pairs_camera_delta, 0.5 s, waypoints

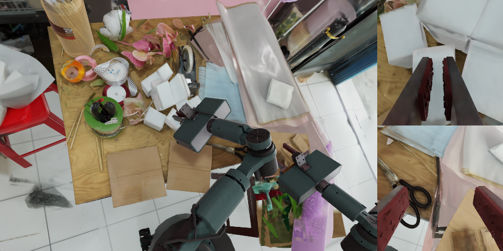R 282 84 698, -48 -51 71, 84 -51 20, 53. L -31 -28 674, -63 -20 75, 61 -73 32, 7. Camera 721, 23 -27 -94

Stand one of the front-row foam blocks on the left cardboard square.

R: position x=+2 y=+2 z=+3 rotation rx=-0.2 ry=+0.3 rz=+0.1 grip=+1 | L: position x=-2 y=+1 z=+6 rotation rx=+0.0 ry=-0.1 rz=+0.3 grip=-2
